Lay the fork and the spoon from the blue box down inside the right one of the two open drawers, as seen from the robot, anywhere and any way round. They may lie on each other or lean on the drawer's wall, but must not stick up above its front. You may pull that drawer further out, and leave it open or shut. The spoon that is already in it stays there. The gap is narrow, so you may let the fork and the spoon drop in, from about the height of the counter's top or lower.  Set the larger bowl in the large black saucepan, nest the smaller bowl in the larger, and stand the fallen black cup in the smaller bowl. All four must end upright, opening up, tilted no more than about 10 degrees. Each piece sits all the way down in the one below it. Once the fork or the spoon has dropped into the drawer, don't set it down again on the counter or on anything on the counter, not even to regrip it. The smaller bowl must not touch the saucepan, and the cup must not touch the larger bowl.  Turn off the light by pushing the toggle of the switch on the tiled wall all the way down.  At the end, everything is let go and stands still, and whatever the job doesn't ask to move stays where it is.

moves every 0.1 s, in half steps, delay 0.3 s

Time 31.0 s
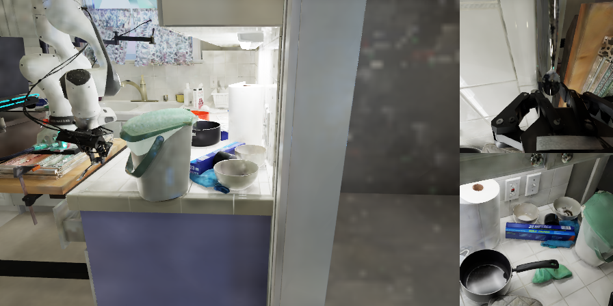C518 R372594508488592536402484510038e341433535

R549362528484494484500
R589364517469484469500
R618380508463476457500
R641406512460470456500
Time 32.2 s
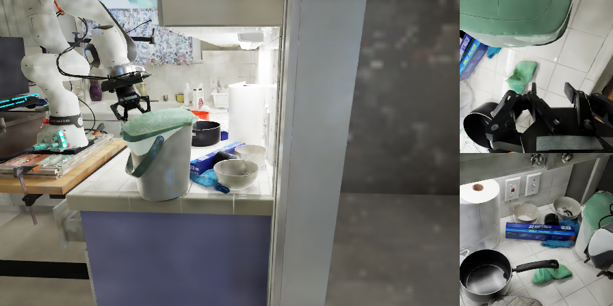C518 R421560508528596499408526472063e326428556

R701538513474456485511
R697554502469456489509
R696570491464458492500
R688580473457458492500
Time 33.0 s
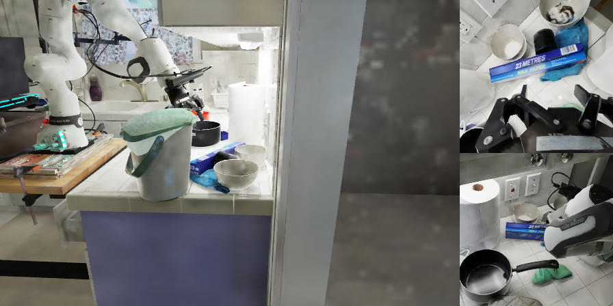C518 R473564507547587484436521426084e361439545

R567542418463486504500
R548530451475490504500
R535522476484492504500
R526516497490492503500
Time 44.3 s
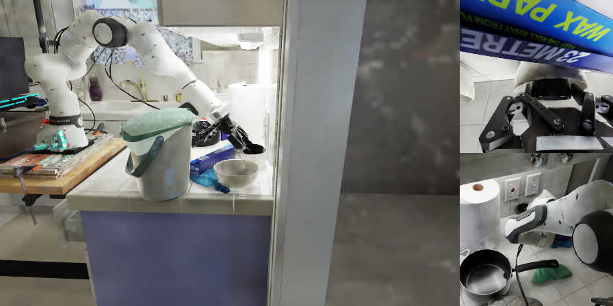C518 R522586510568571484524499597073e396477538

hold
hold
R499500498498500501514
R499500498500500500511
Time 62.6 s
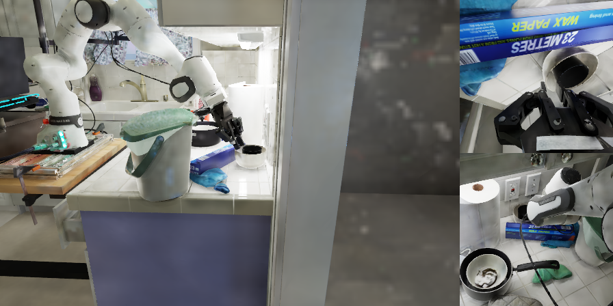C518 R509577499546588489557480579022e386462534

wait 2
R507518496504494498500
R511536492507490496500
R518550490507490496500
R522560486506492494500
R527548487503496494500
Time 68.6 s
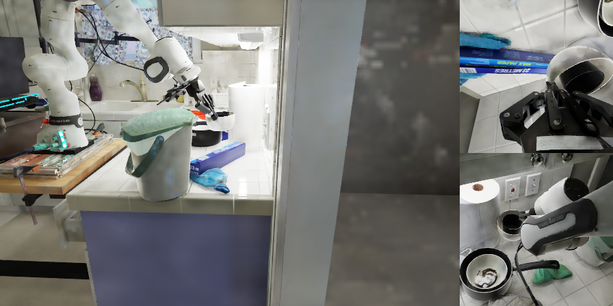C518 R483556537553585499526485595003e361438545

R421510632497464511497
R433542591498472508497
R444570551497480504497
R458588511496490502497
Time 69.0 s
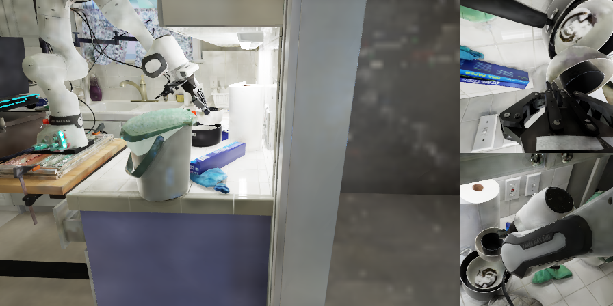C518 R475557562548587509506486599003e356435550

R474598494
R484586491
R490570494
R493552495
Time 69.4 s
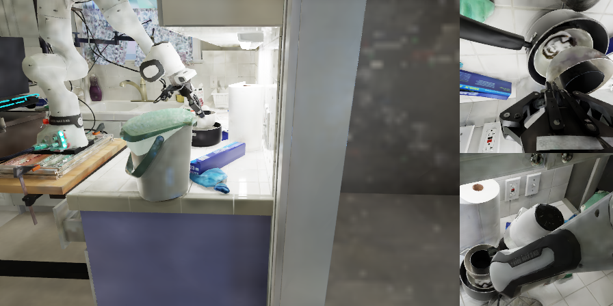C518 R469566570546588513499486599003e359436550

R498542496
R500526496
R500516496
R498508496
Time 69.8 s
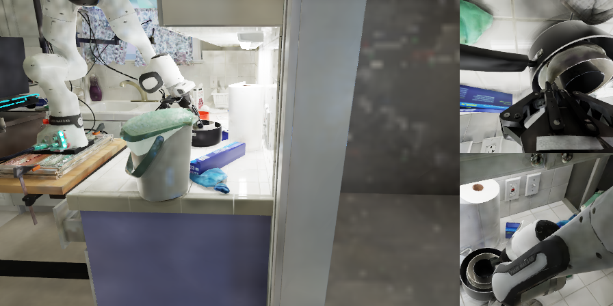C518 R468576569546588513500486599003e366440549

R496504497
R495502498
R495500498
R495500498
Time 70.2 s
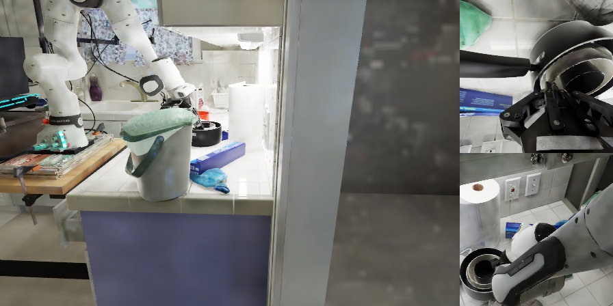C518 R468578569546588513499486599003e368442548

R495500498
R495500498
R495500498
R495500498
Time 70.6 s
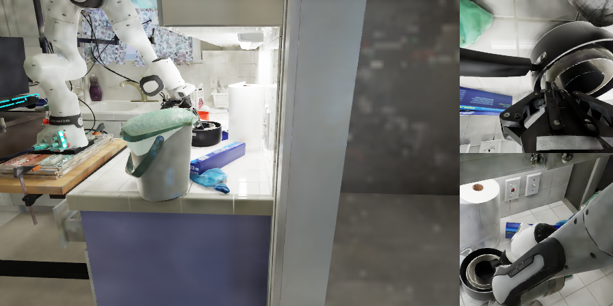C518 R468578569546588512498487599003e368442549

R495500498
R496498500
R496498502501500502514
R496498505501500502512
R493474499501502502511
R489450492
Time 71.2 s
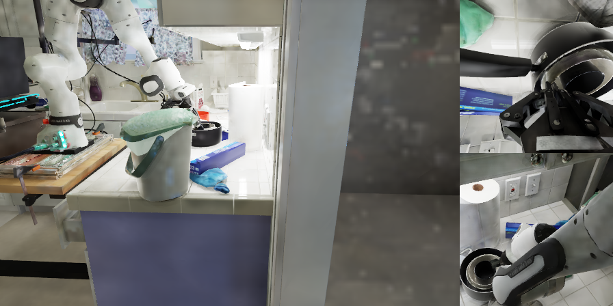C518 R468578569546588512498487599003e368442549

R498430476504512503505
R504418457507524508506
R517408427511542512513
R530400409515558515508
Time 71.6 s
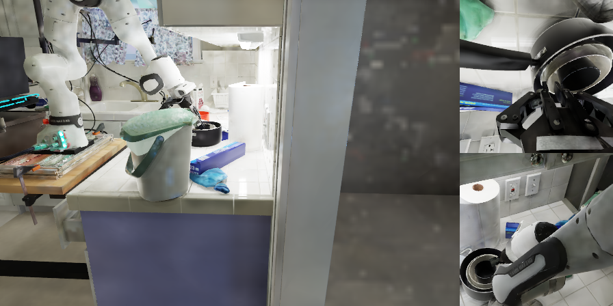C518 R469573568548587512498487599016e365440549

R547418390522570506507
R559438383523578496500
R570472382526578486500
R581498381527578478500
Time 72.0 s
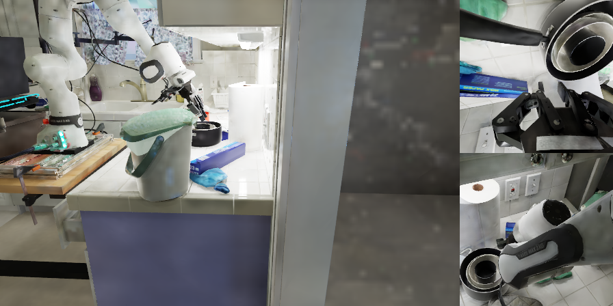C518 R474559555548587505523482596029e357436551

R594510380528574469500
R603520380530572463500
R606524374533570459500
R608524364537570459500
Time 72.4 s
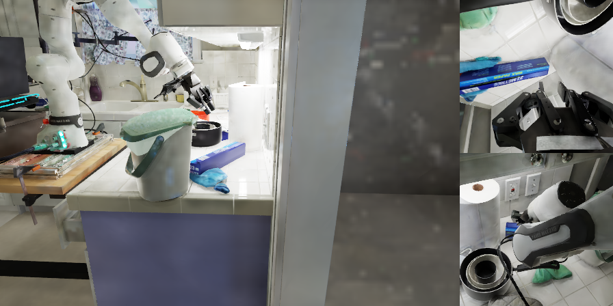C518 R483551535558581494554467577029e359437550

R620522361541562462500
R630518363543556463500
R633516377542546468500
R629516391540538474500
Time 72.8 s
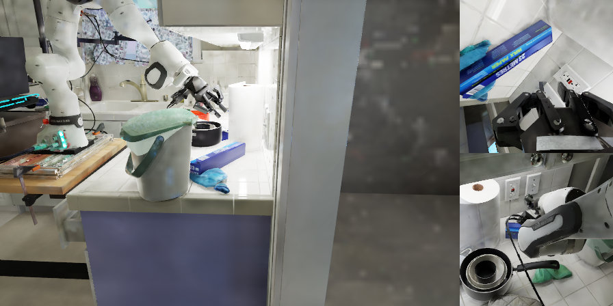C518 R496551516570569483566444550029e370444544

R616518421532528480500
R601520443525520484500
R591526466520514491500
R587528480518510495500
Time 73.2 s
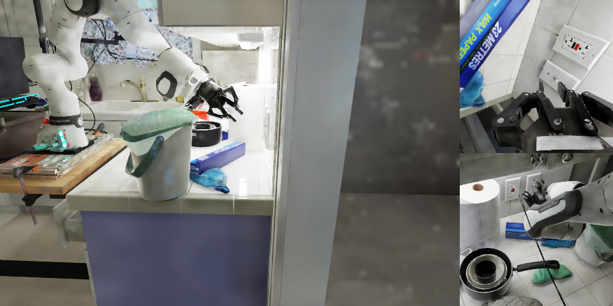C518 R511550499576561479565429527029e379454535

R573534488515506499500
R561540492512504500500
R542550493510504501500
R530558493508506502500
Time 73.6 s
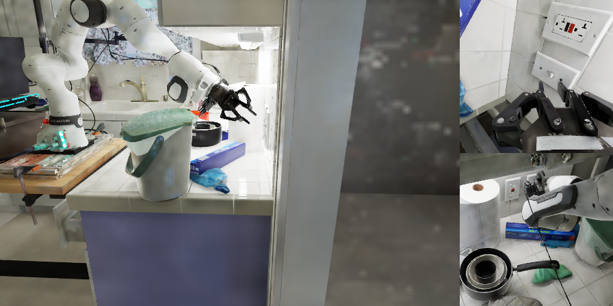C518 R522550495578559479562425521029e384461532

R520560491508506502500
R516560491508504502500
R514546492507504501500
R513534491507504501500
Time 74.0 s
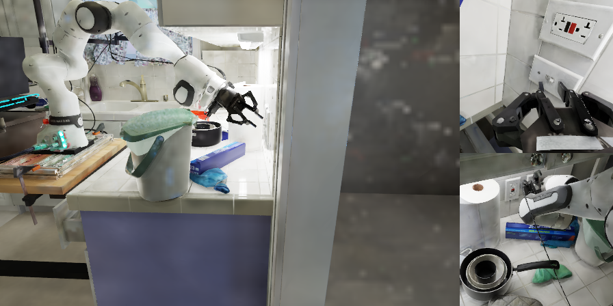C518 R526555496578559479562424520029e387466531

R513530491507504501500
R513530491507504501500
R513530491507504501500
R513530491507504501500
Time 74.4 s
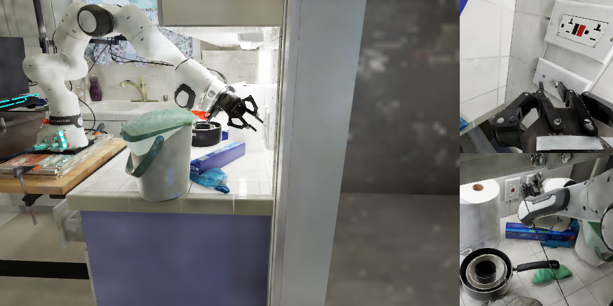C518 R526557496578559479562424520029e388467531

R513530491507504501500
R513530491507504501500
R513530491507504501500
R513530491507504501500
R513530491507504501500
R513530491507504501500
R513530491507504501500
R494512494507504501500
R477494496507504501500
R447478506507504501537
R417466520505504502537
R409468525506502503540
R411474528507502505540
R431488519507502505533
R451500511507502505523
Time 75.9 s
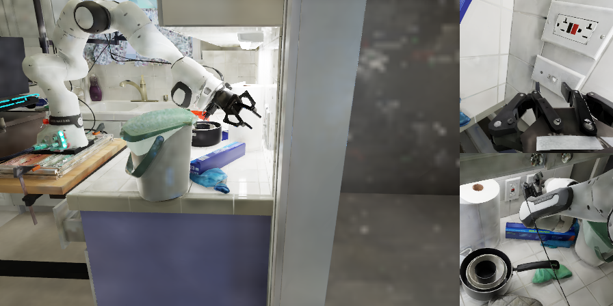C518 R520552497579557478561423520051e385463531

R467508507507504505514
R479512503506504503500
R485512501508504502500
R488512500508504502500
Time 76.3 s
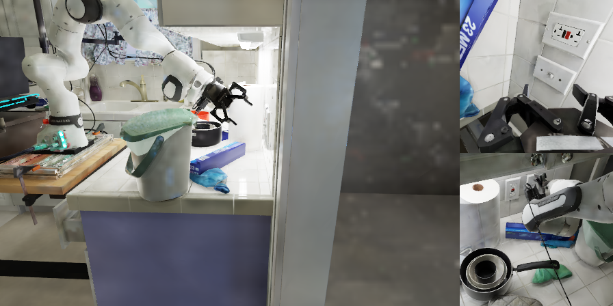C518 R514549499579558479562424520084e380456531

R490510499505504502500
R495506498
hold
hold
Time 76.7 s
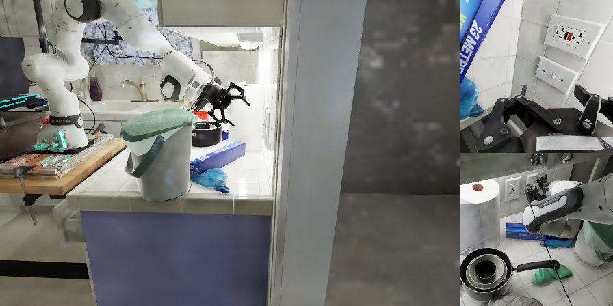C518 R512550499578559479563424518084e379456531

hold
hold
hold
hold
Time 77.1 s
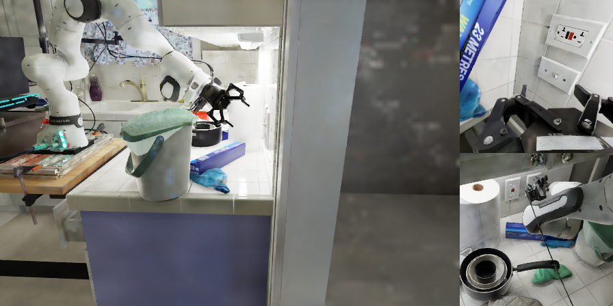C518 R512550499578559479563424516084e379456531

hold
R516504491501498502474
R532508483501498502474
R548512476500498500460
R562514471500498500462
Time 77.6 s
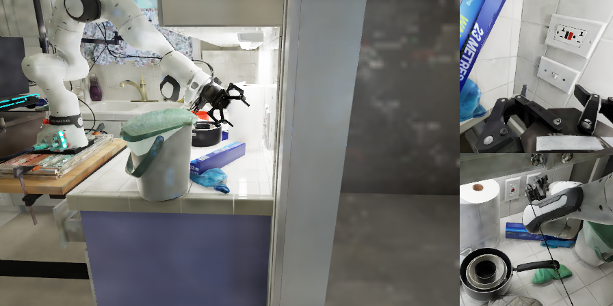C518 R512550499578559479563424516081e379456531

R570520473497498499469
R572526474497498499479
R575528482496498500489
R576528488
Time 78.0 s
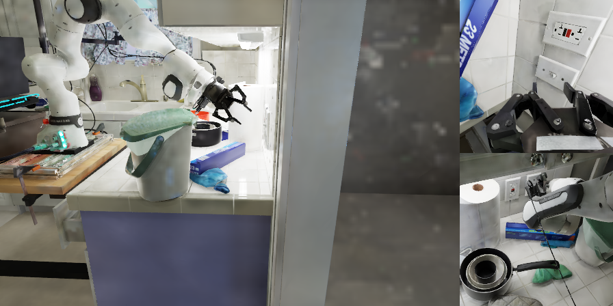C518 R516550497577560480563424515041e381458531

R561522492
R549516494
R535524493
R526532490
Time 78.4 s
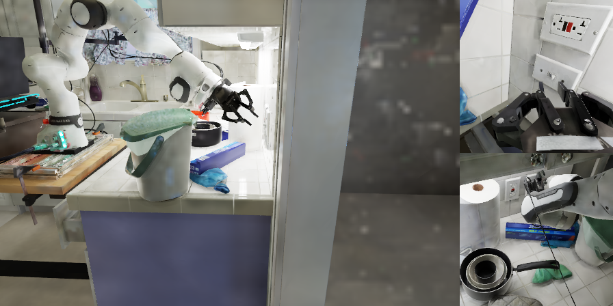C518 R523552496577560480563424514029e385462531

R522540490
R520544491
R520544491
R521544493495498498500
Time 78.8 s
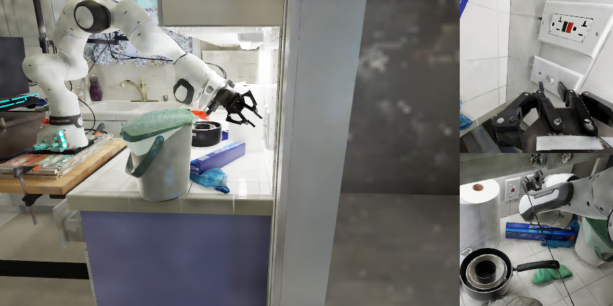C518 R525554496577560480563424514029e386465531

R523532492494498497500
R523520492494498497500
R523512492493498495500
R521506493493498495500
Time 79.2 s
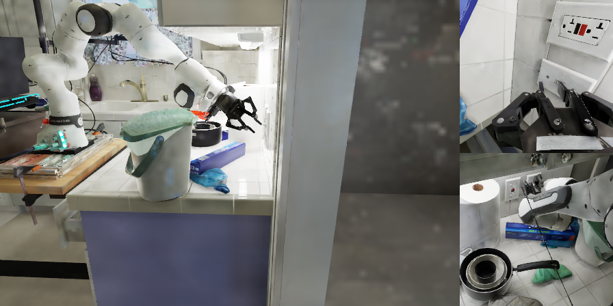C518 R524560496576562481565425514029e388467530

R519506494493498495500
R519506494494498497500
R519508497495498496500
R517504498
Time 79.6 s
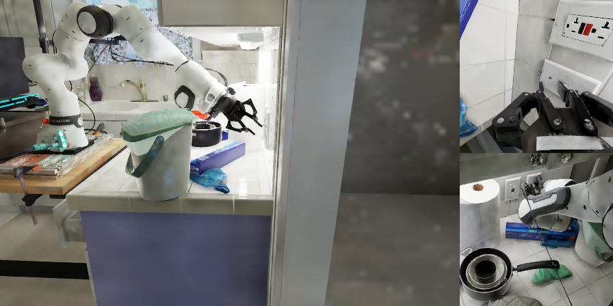C518 R525560495576562480564425514029e389468530

R515500499
R513494502
R508490502
R505488504
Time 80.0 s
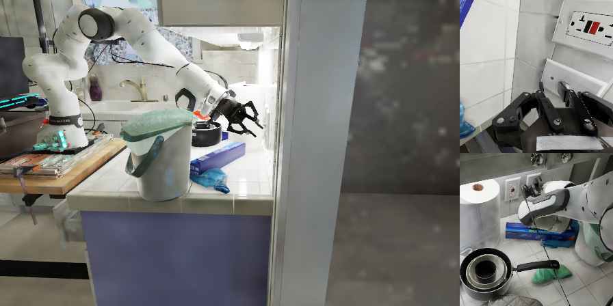C518 R526562494577561480564425516029e390470529

R502486504
R502486504
R502486504
R502486504
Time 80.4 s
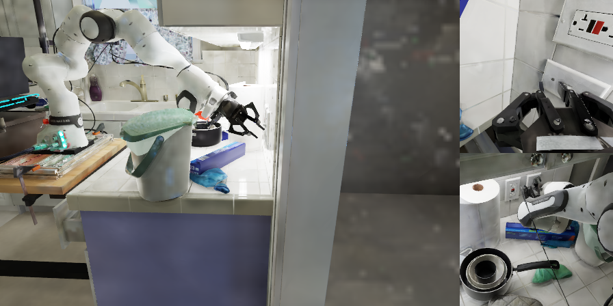C518 R527563494577560480563424516029e390472529

R502486504
R502486504
R489484504
R473482505
R467470507
R460458506
R465448507
R472438506
R486444508
R499454507
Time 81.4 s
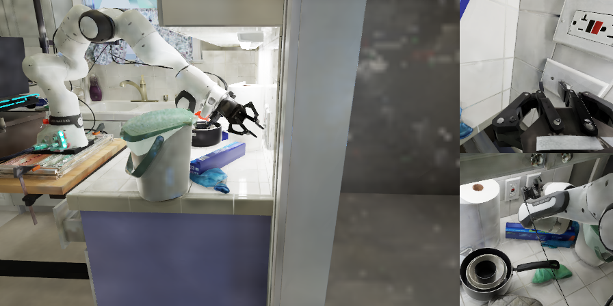C518 R525562494578559479562424517029e390471529

R510466506
R521476505
R515490506
R498514501505502509500
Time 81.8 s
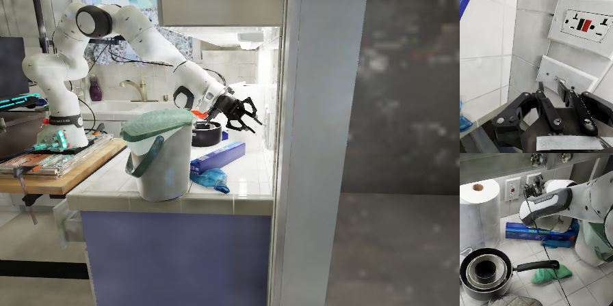C518 R525557494579558479562423518029e388468529

R494518497505502509500
R494518497507502508500
R495520498507502508500
R493518499507502508500
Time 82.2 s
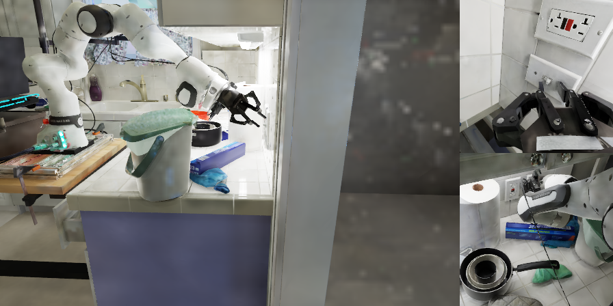C518 R528553495580557479560423519029e388467530

R493518499507502508500
R493520499507502508500
R493518499507502508500
R493518499507502508500
R493518499507502508500
R495518498507502508500
R495520498507502508500
R492516498507502508500
R490512499507502508500
R490514499507502508500
R490514499507502508500
R490514499507502508500
R490516499507502508500
R492518498507502508500
R492518498507502508500
R492520498507502508500
R492522498507502508500
R493522499507502508500
R495524498507502508500
R495524498507502508500
R495524498507502508500
R495524498507502508500
R495524498507502508500
R495524498507502508500
R495524498507502508500
R495524498507502508500
R495524498507502508500
R495524498507502508500
R495524498507502508500
R495524498507502508500
R495524498507502508500
R495524498507502508500
R486516499507502508500
R479506500507502508500
R474504498507502508500
R470502498507502508500
R470502498507502508500
R470504498507502508500
R470506500507502508500
R470508500507502508500
R472510499507502508500
R473512501507502508500
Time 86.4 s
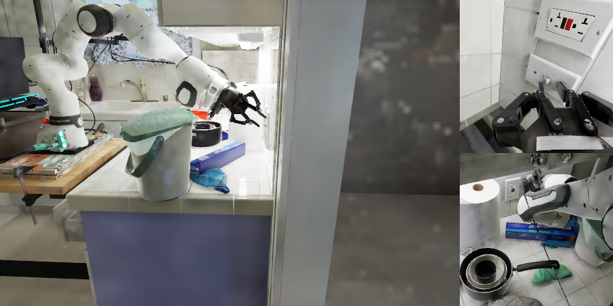C518 R528552495580556479560422519029e388467531

R475514500507502508500
R478518501507502508500
R479520500507502508500
R482520501507502508500
R484522500507502508500
R487524500507502508500
R487524500507502508500
R488526500507502508500
R490526499507502508500
R490526499507502508500
R490526499507504508500
R490526499506504506500
R490524499506502506500
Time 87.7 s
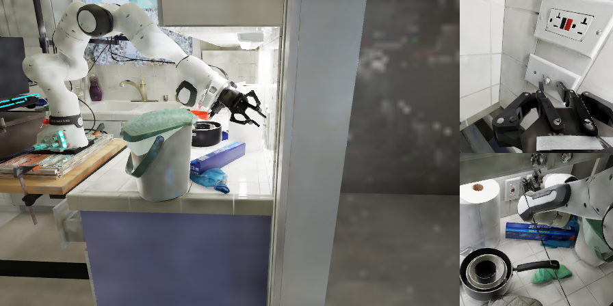C518 R528552495579557479560423519029e388467531

R490524499506502506500
R492522498506502506500
R494516497
R495508496
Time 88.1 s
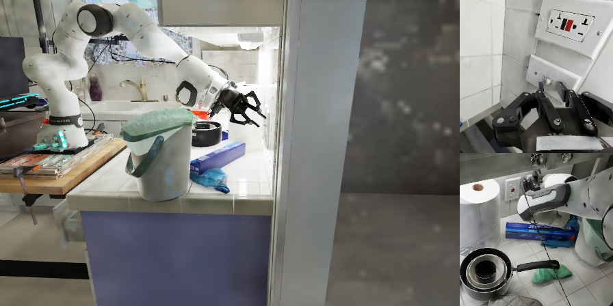C518 R528554495579558480562423518029e388467531

R498502496
hold
hold
hold
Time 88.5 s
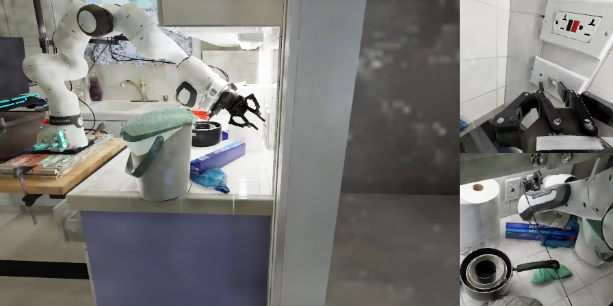C518 R527556495577560480563424516029e388467531

R500502500
R500506500
R500510500
R500512500
R500512500
R500512500
R499514498
R499516498
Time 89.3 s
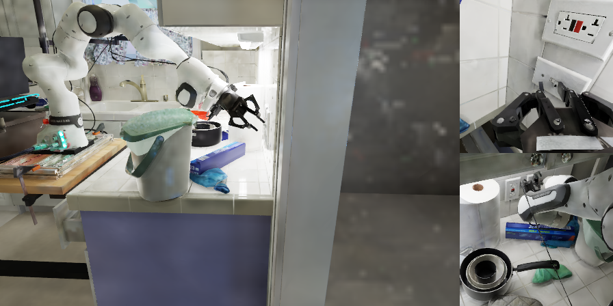C518 R527557495577561480563424516029e389468531

R499520498
R499520498
R499520498
R499516498
R501510497
R503504496
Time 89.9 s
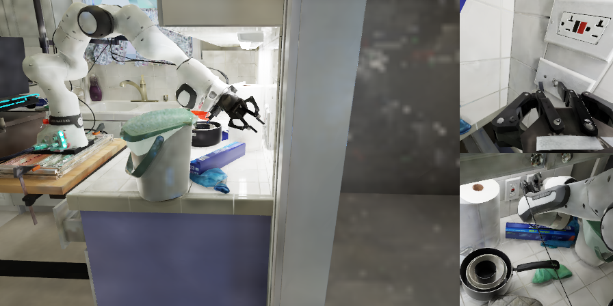C518 R526559495576561480564425516029e389468530

R503504496
R503504496
R503504496
R503504496
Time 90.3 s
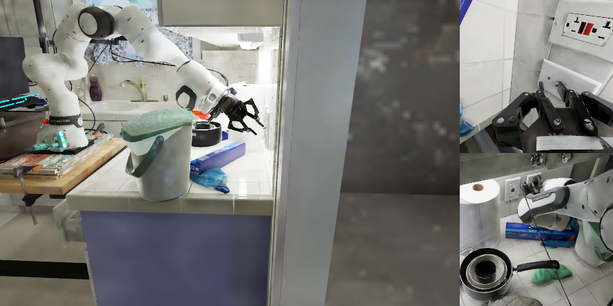C518 R526560495576562480565425516029e389469530

R503504496
R503504496
R501504497
R501504497
R502504499
R502504499
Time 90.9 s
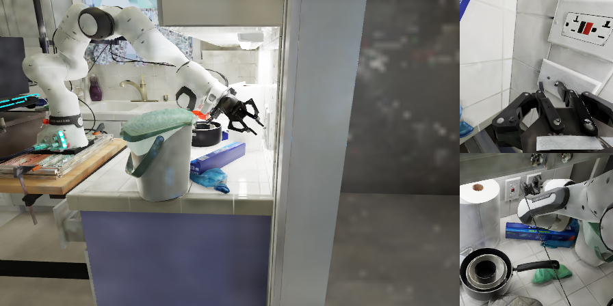C518 R526560495577561480563424515029e389469530

R500504500
R500504500
R500504500
R502506499
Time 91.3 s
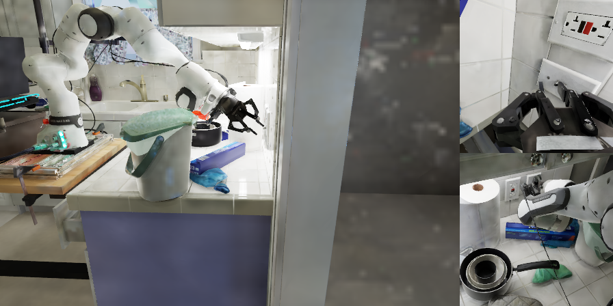C518 R526560495578560480563424516029e389470529

R502508499
R502510499
R502512499
R502512499
R502512499
R502512499
R502512499
R502512499
R502512499
R502512499
R502512499
R502512499
R502512499
R502512499
R502512499
R502512499
R497500499
R491488500
R477474504
R461462508
R436450521498498501534
R416440534498498501534
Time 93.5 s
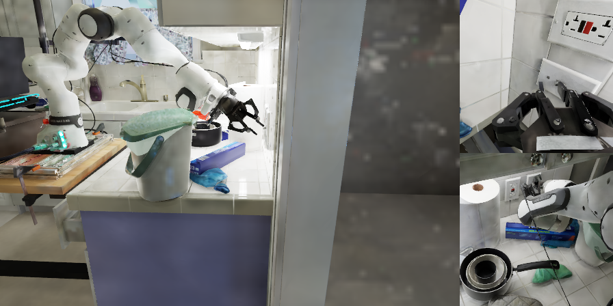C518 R526560494578560480563424516029e389469529

R408442541497498504540
R409448543498498505540
R427460533498498505532
R444472523500498504523
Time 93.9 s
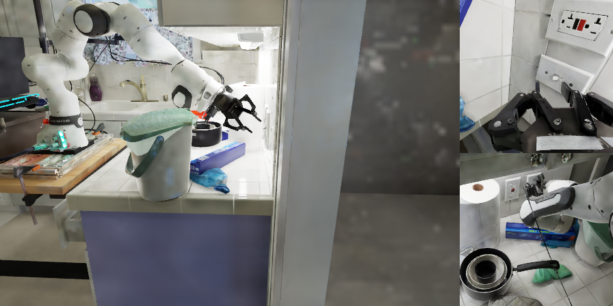C518 R521555495579558479561422515051e386465528

R458480516500500504513
R467484511
R472484511
R474484512
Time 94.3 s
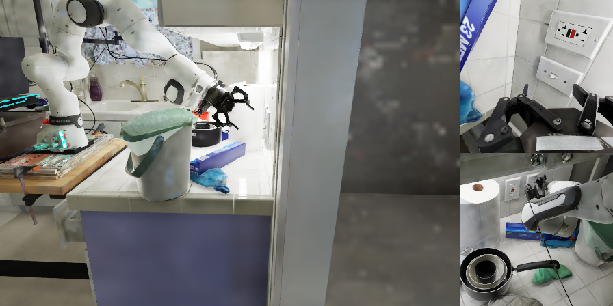C518 R515552498578559480562423517084e382459529

R478484510
R483488507
R489494504
R494500501
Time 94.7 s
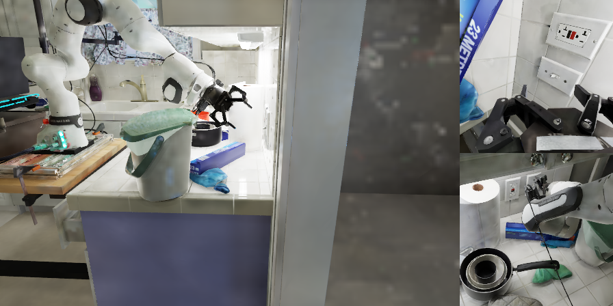C518 R513551499578559480563424517084e380457530

R499504498
R503506496
R505504497
R506504499
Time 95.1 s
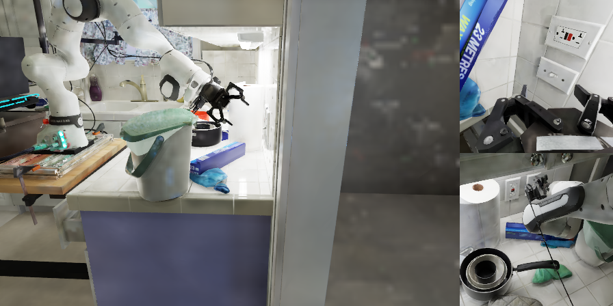C518 R511550500578560480563424517084e378455531

R507504501
R508502502
R507502501
R507502501
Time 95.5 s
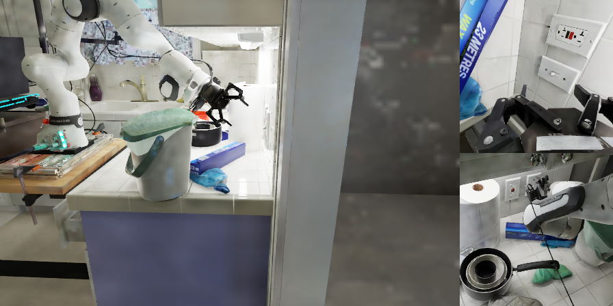C518 R511550499577560479563424517084e378455531

R506502499
R507502496
R505502497
R505502497
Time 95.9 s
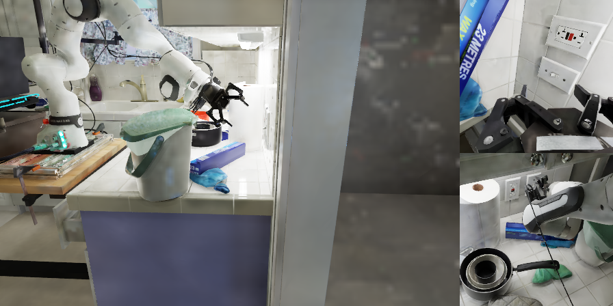C518 R511550500577560479563424517084e379455531

R504502500
hold
hold
hold
hold
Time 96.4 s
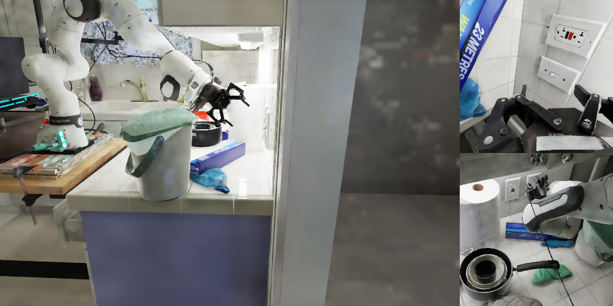C518 R512550499577560479563424516084e379455531

hold
hold
hold
hold
